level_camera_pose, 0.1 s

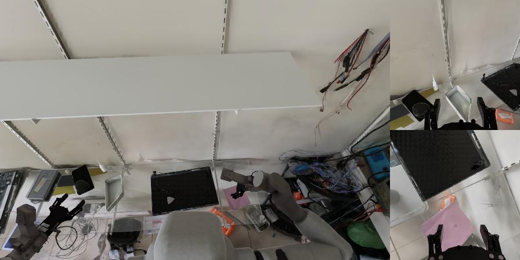R 198 967 413, -29 91 29, 33 -19 92, 70. L -466 792 286, 31 28 91, 95 0 -32, 70. Camera 1047, 0 78 62, 100 0 0
R550742353471591529533481592070 L384698322531528591595500468070

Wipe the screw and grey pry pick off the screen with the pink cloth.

R550743351471592525526482595038
